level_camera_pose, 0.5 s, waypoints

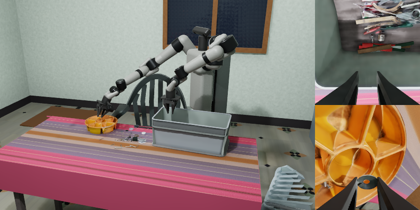R -380 742 1830, -41 90 -15, -77 -43 -47, 26. L 75 630 1612, 1 100 -1, 95 -1 -32, 24. Camera 835, 0 34 94, 100 0 0
R405685707459590485423457453026 L519658653501600499595499468024

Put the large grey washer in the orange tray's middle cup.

R403686707458589485423456454021 L519658653501600499595499468025
